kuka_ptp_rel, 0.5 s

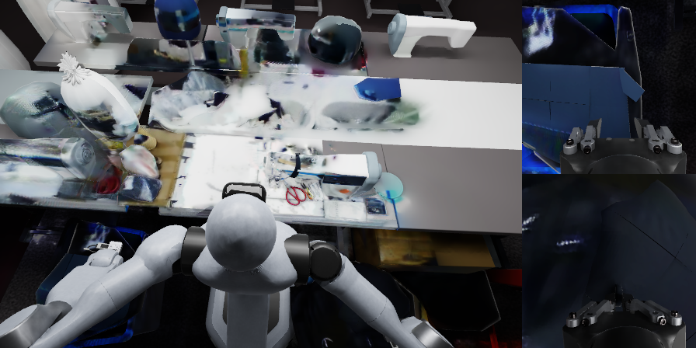R joints -133 38 38 66 -66 25 8, -121 -621 -232, 15 5 -99, 91 38 16, 10. L joints -1 55 91 -130 -58 37 -4, -32 550 24, 0 26 -97, 1 -97 -26, 49. Camera -166 -46 1214, 49 3 -87, 6 -100 1

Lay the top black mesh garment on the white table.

R: PTP_REL {A1 -21.43, A2 6.14, A3 20.62, A4 15.26, A5 18.00, A6 1.39, A7 -1.98}
R: GRIP(0.0)
L: GRIP(49.7)
